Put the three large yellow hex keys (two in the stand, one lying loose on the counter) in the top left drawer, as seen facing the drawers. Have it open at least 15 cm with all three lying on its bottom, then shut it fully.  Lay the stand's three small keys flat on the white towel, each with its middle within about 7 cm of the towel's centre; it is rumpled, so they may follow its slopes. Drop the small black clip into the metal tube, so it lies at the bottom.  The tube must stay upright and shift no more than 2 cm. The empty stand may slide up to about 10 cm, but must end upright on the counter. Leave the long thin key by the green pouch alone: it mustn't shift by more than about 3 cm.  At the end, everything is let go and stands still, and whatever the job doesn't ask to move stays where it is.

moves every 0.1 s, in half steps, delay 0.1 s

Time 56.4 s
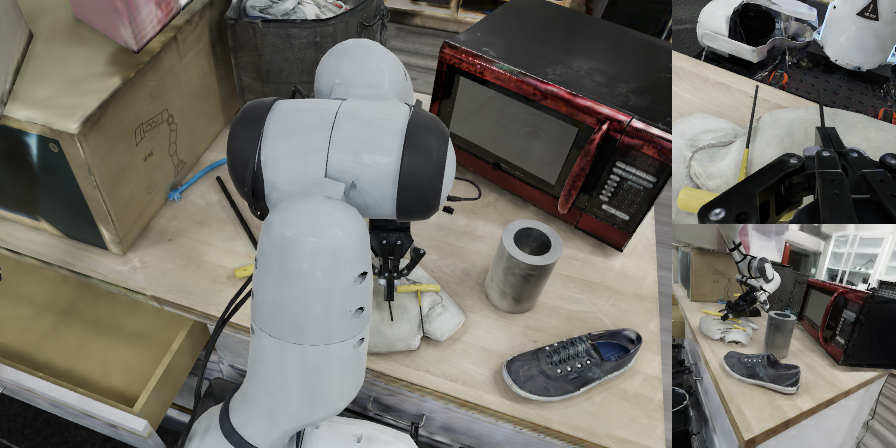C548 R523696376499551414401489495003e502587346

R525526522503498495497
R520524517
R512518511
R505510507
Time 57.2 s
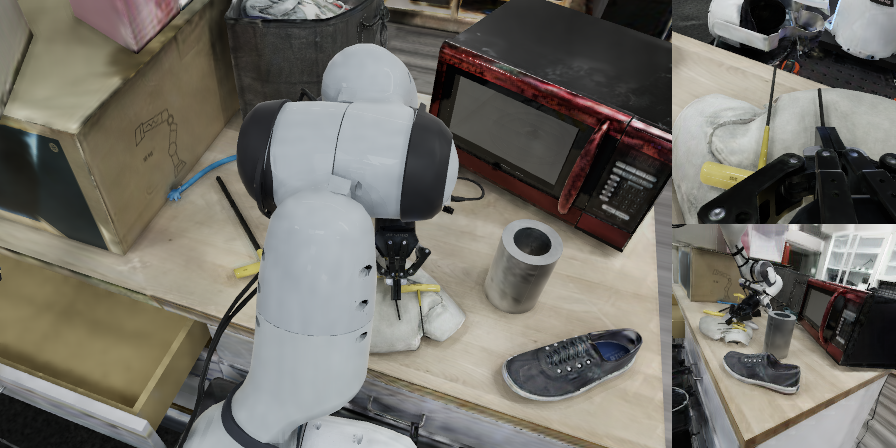C548 R526700379501552415401490493003e503589348

R498494495
R500494496
R500494496
R500494496
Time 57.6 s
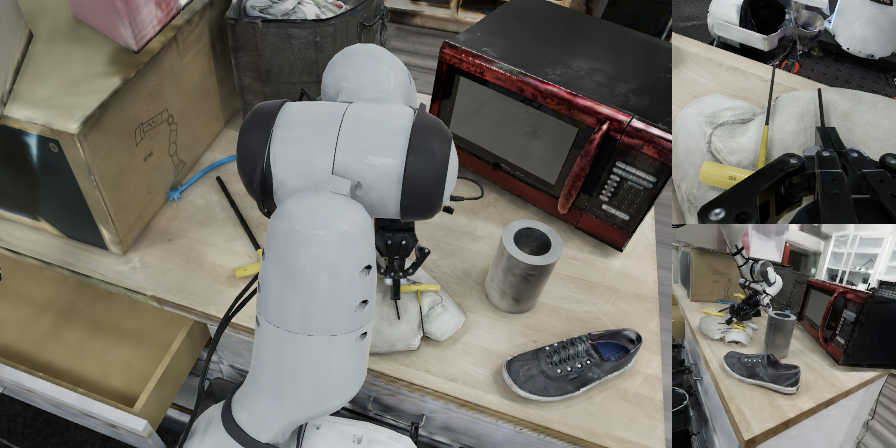C548 R526700379501552415401491494003e503589348

R500494496
R498496495
R498496495
R498498495
R498498495
R498498495
R498500495
R498500495
hold
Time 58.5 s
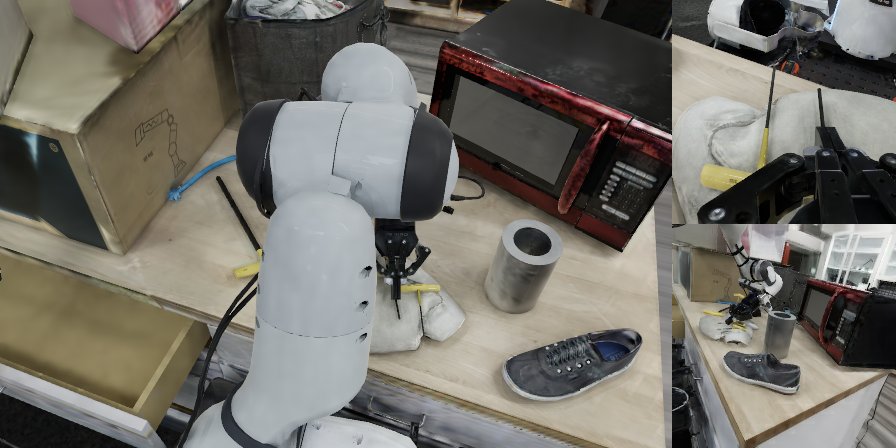C548 R526699378500552415401491494003e503589347

hold
hold
hold
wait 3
R499500502502500501519
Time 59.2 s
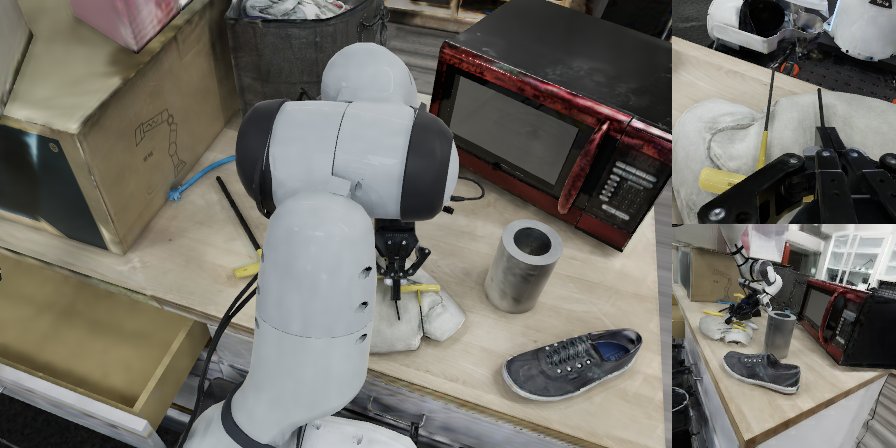C548 R526699378500552415401491494003e503588347

R499500502502500501519
R499500502502500501518
R499502502500500500508
hold
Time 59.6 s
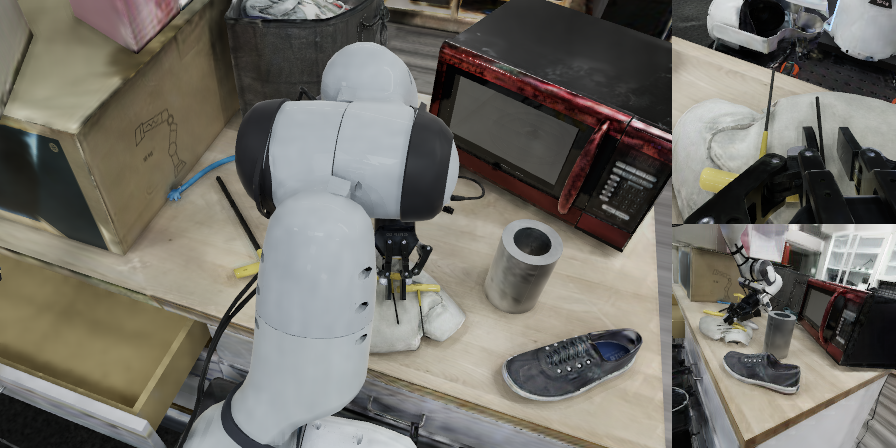C548 R526699378500552415401491494022e503588347

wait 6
R499474502503500499500
R498444504
R488436510519500498500
R479434519534500499500
R471450521546500498500
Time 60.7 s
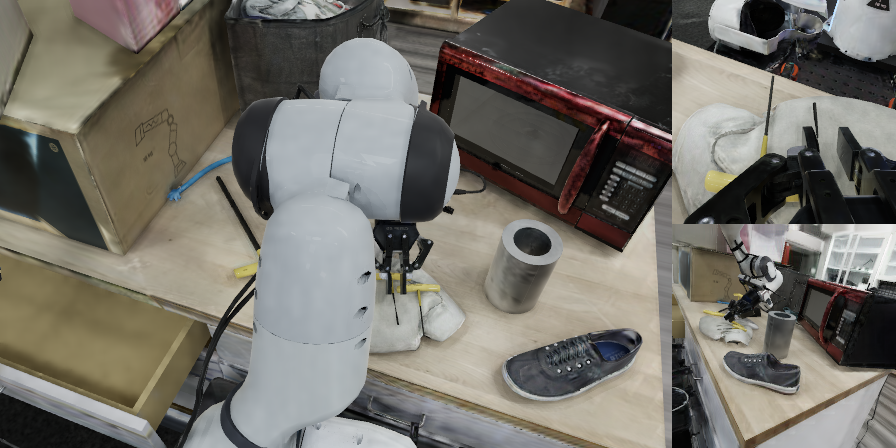C548 R526693380501557418401492493022e502584342

R463470519553500498500
R457486519555502499500
R452496519555502499500
R448498523555502501500
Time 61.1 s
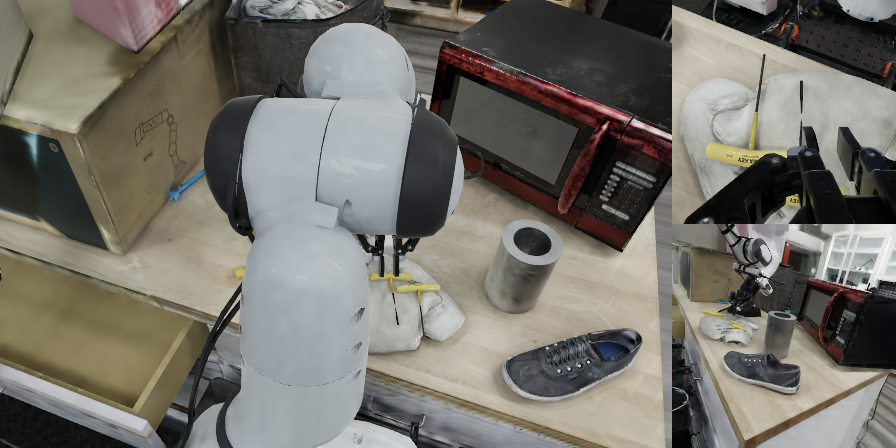C548 R521690386502577436401495491022e500576329

R443498527555502501500
R440496535555502501500
R436496537555502501500
R434494543555502501500
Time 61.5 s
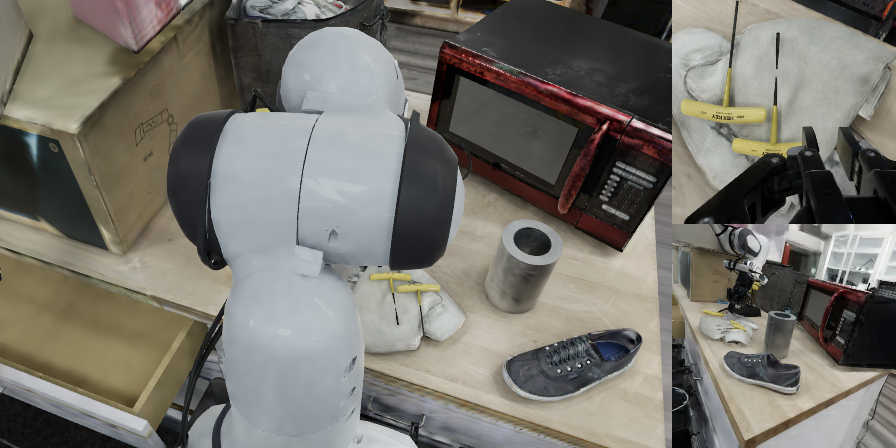C548 R512691394502593463401498489022e496570315

R433494544554502500500
R431492548554502500500
R430492550555502501500
R429492551555502503500
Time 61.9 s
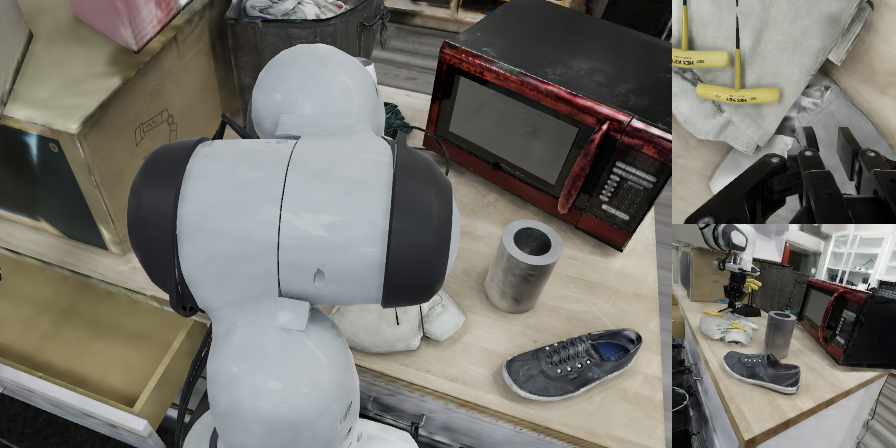C548 R502691403503599490401502489022e494567306

R429492551555502503500
R431490552552502504500
R431490552552502504500
R432490555552500504500
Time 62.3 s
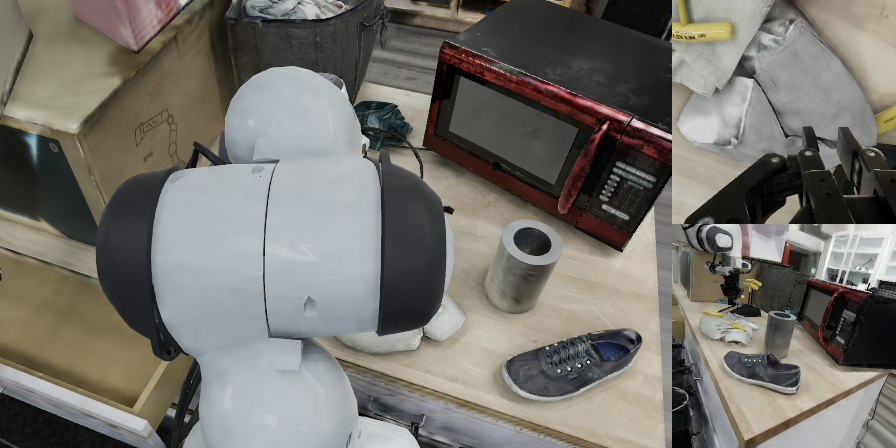C548 R493691411502599515401503490022e492567301

R434490554551500506500
R455492536536500505500
R461494532533498506500
R466494536530498506500
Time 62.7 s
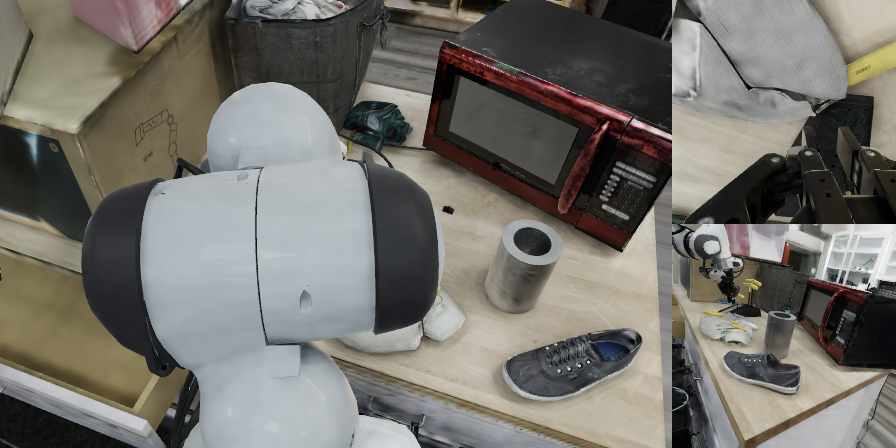C548 R483690419499592539401503490022e491567300

R467496539529498506500
R473502531521498504500
R477504528518498505500
R483504529516498504500
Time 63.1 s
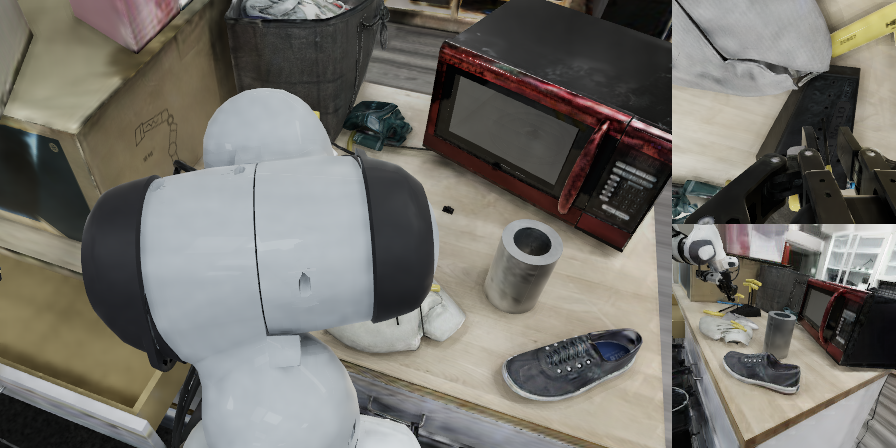C548 R478689422496587550401502489022e490567302

R488504528516498504500
R488504528513498505500
R489506526512498504500
R489506526512498504500
